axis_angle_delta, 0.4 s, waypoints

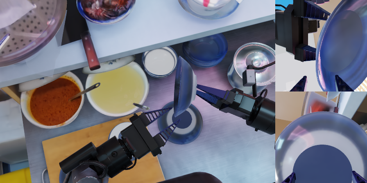R 380 -212 319, 66 75 9, 21 -6 -98, 70. L 323 -123 323, 32 -95 7, 94 32 9, 36. Camera 124 31 1084, 36 -10 -93, -26 -96 0

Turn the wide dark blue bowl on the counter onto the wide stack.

right position: 0.5 0.5 0.9; rotation: 0.00 -0.98 0.21 0.5; gripper: 4.3
left position: 0.1 -0.6 -0.1; rotation: 0.92 -0.40 0.01 0.3; gripper: 3.6
